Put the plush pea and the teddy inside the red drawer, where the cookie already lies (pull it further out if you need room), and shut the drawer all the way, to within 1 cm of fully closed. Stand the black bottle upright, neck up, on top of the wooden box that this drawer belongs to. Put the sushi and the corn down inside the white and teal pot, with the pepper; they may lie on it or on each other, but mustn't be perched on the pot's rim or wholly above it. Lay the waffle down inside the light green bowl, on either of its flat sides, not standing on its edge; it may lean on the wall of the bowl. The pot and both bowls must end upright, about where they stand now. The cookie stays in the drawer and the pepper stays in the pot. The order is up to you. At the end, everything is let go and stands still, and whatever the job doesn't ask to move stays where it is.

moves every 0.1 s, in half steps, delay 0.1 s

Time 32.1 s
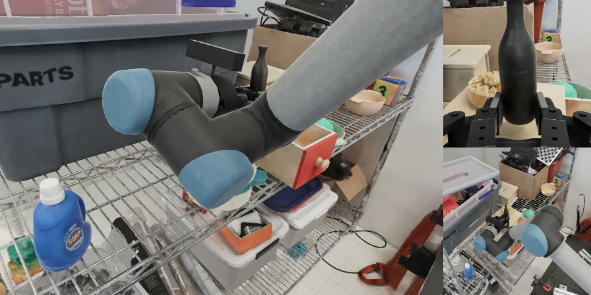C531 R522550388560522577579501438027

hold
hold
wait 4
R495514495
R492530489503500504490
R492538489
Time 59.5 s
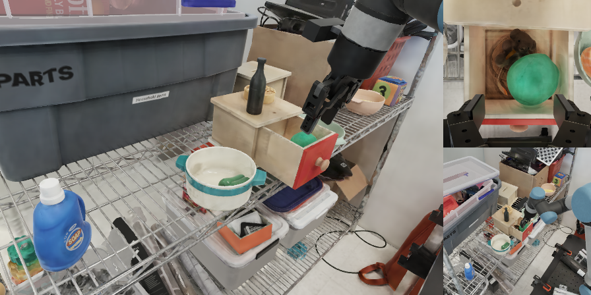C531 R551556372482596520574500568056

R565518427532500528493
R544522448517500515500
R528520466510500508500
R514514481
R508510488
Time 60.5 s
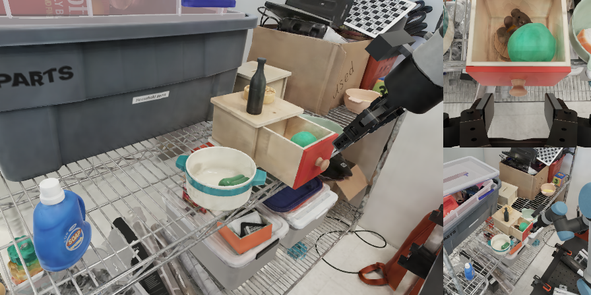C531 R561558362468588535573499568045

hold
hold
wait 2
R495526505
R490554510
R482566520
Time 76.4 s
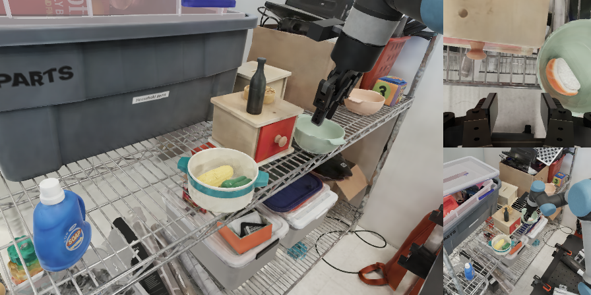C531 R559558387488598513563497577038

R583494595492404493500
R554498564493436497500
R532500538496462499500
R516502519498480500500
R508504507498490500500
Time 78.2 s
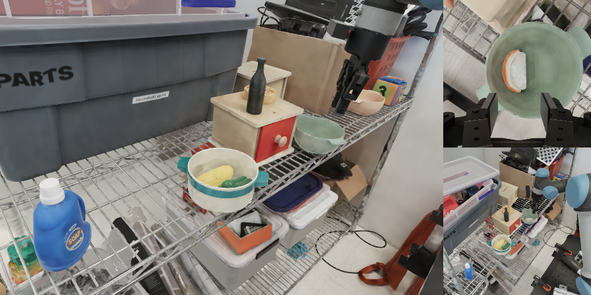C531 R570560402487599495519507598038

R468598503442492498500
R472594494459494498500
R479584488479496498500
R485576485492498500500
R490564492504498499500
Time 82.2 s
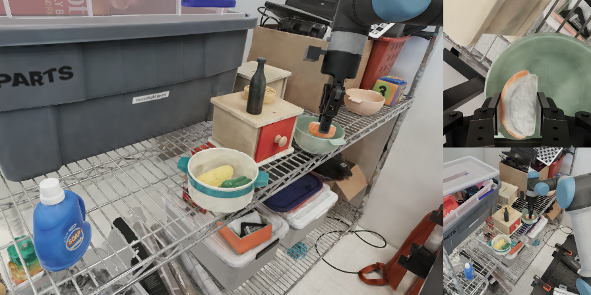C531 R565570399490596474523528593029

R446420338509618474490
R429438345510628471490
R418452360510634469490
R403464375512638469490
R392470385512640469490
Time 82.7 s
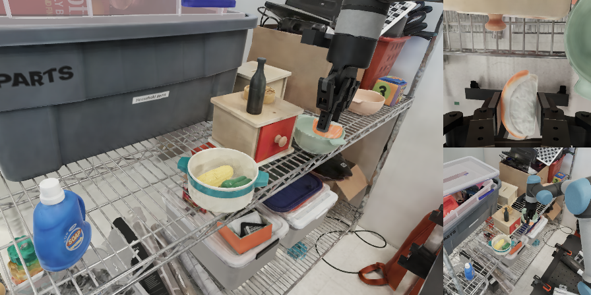C531 R556559377492598483576517563029

R382476396512642469490
R374480404512644469490
R360486415512644469490
R347490423512644467490
R325500444512644467490
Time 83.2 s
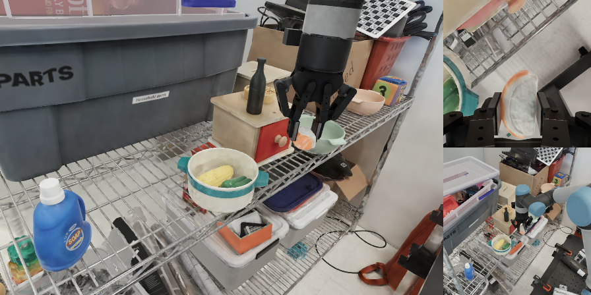C531 R540557362500600491600500499029

R305512465512644467490
R316528481510628471490
R333542492511614473490
R371562498508582480490
R413576502506552489490
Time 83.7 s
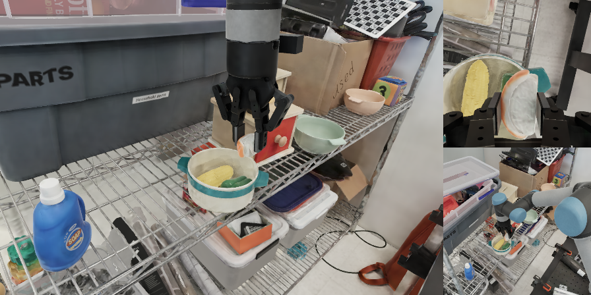C531 R516560356510599493578487438029

R447580503503528493490
R472580504502514498490
R485558505502506500514
R491536506502502500510
R495518505502502500510
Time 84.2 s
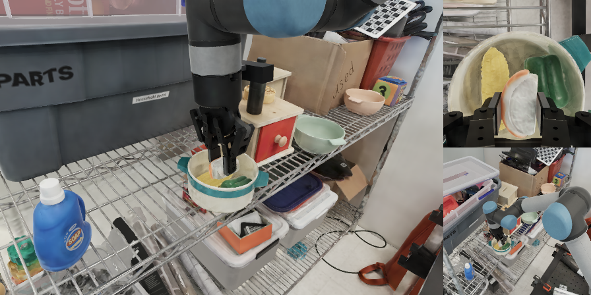C531 R508571356513599492565485426029

R497506505502500500510
R497500505500500500510
R497498505
R497496505
R498496502
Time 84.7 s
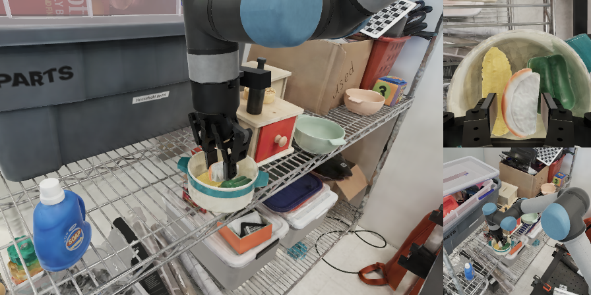C531 R507574356514599493565486426039

hold
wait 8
R500468500
R500436500
R502402502
R503376505
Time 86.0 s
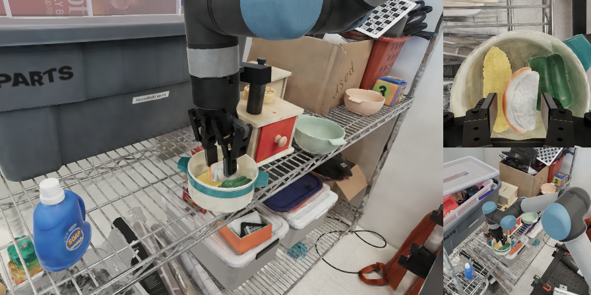C531 R507571356514599492565485426039

R518352517502498502540
R532336528503496504540
R552324544503494505540
R569314559503492505540
R581322585504488507539
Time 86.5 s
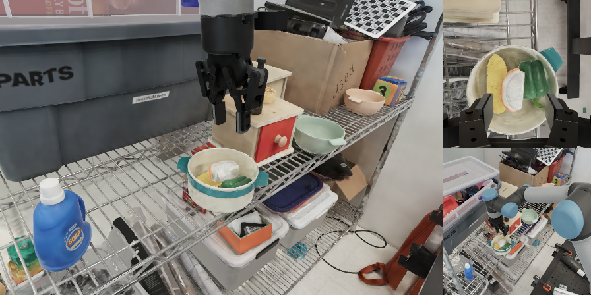C531 R510550359513599493566486426053

R588330608504484509525
R587360641507480513512
R584388666507476515506
R567446684507476515500
R551496696507476515500
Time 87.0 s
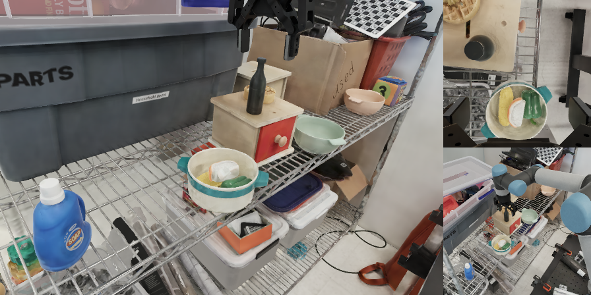C531 R522528374509600495572491431085

R530550682505478513500
R510588665504482511500
R500594629504486507500
R494590597503490505500
R493566563501494504500
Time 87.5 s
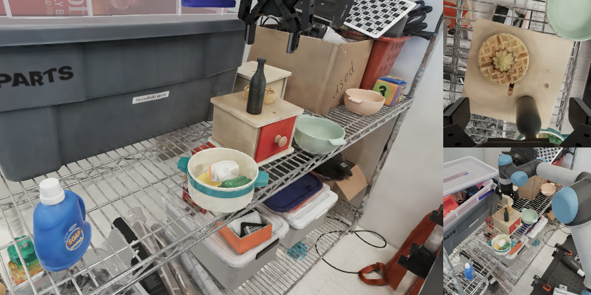C531 R527532402501600499580499440085

R494544538
R496528521
R498516511
R499512506
R499508504
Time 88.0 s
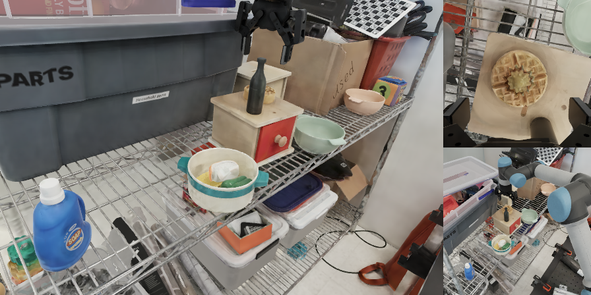C531 R527538408500600500581500442085

R498506502
R498504502
hold
hold
hold
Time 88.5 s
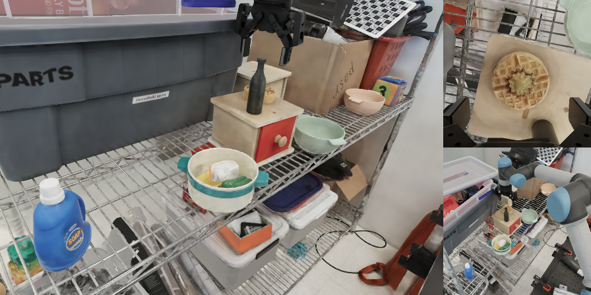C531 R526539409500600500581500442085

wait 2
R502530500
R505562503
R505584503
R505598503
R504596501
R504590499
R504568497
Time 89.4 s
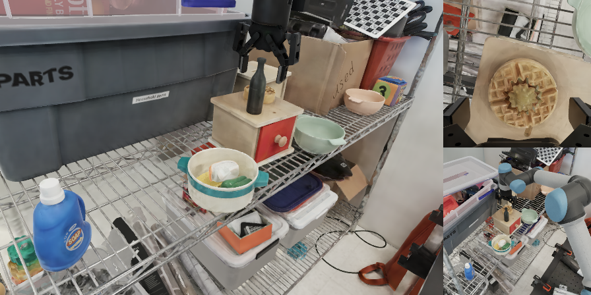C531 R526550410500600500581500442085

R504546497
R504528497500500500460
R504516497500500500460
R504512497500500498460
R503508495
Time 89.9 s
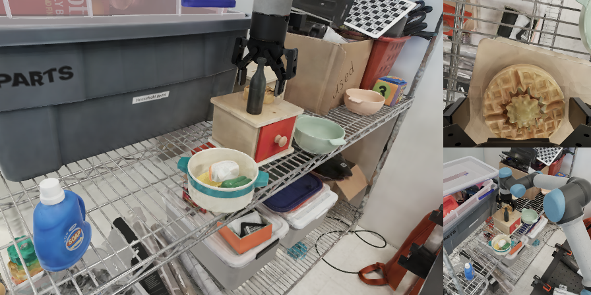C531 R527556410500600500581501442081

R503506495498500498460
R503502495498500500460
R503500495498500500460
R503500495498500500460
R503500495
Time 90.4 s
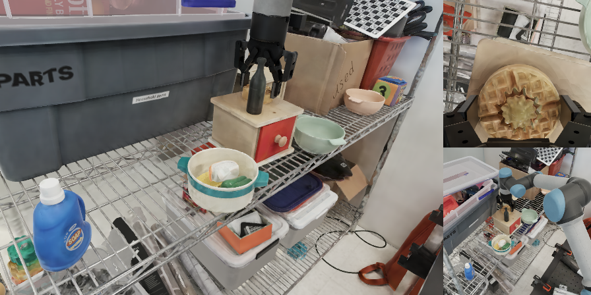C531 R527556410500600500581501442067

R503500495
R503500495
R503500495
R503500495
R503500495
R503500495
R503500495
R503500495
R503500495
R503500495
R503500495
R503500495
R503500495
R503500495
R503500495
R503500495
R507470494
R511440494
R557442490
R602450489500504498490
R649474488
R683498485502508500490
R692522482502508500490
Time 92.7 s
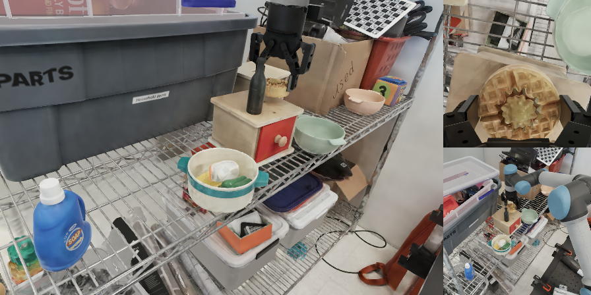C531 R537552409500600499581499441067

R692540482502508500490
R648572486502506500490
R606600490
R562608493
R534612497
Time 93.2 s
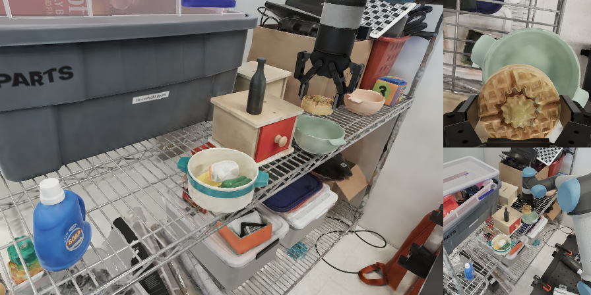C531 R562561406500600499579499438067

R516602499
R508592498
R504564499500500500514
R502542500500500500508
R502522500500500500508
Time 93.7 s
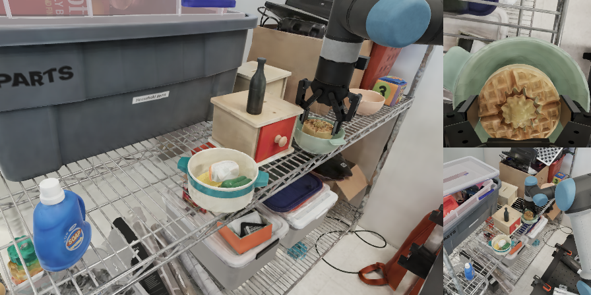C531 R565575406500600500578500438067

R502510500500500500508
R502504498500500500508
hold
hold
hold
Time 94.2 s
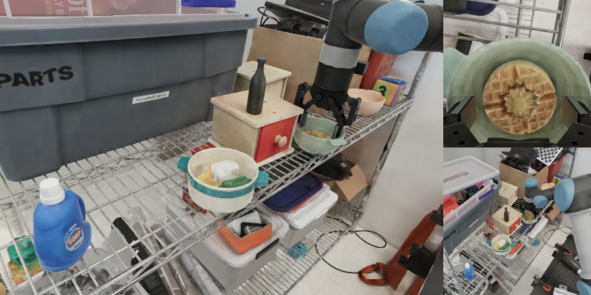C531 R565577406500600500578500438075

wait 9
R500470502
R500440502
R504406497
R507380494
R515364485
R524356477
R523372475
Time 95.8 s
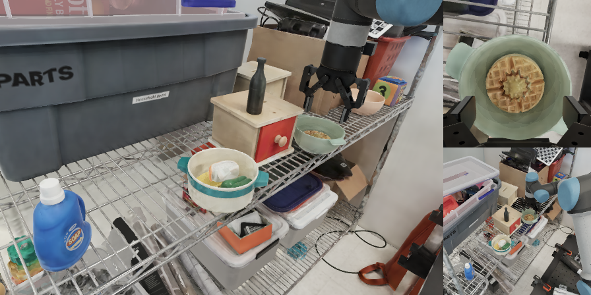C531 R566564405500600500578500438075

R523392475
R516426480
R510454488
R507476492
R503488495
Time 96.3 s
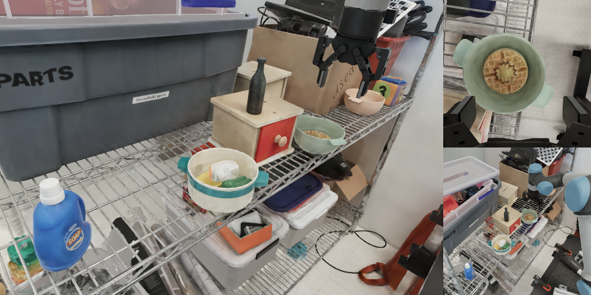C531 R569549402500600500578500438075

R502496498
hold
hold
hold
hold
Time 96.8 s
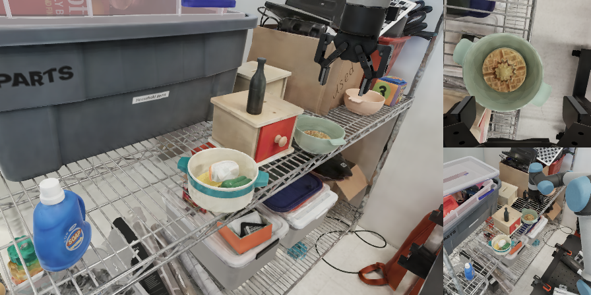C531 R569548401500600500578500438075

hold
hold
hold
hold
hold
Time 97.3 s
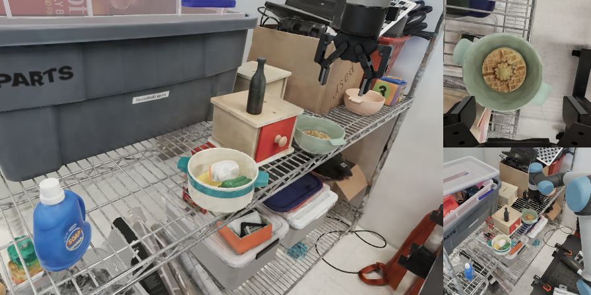C531 R569548401500600500578500438075

hold
hold
hold
hold
hold
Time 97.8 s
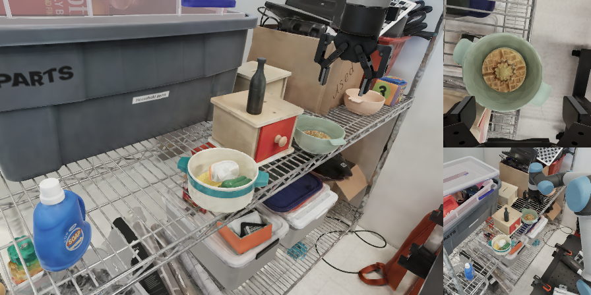C531 R569548401500600500578500438075

done
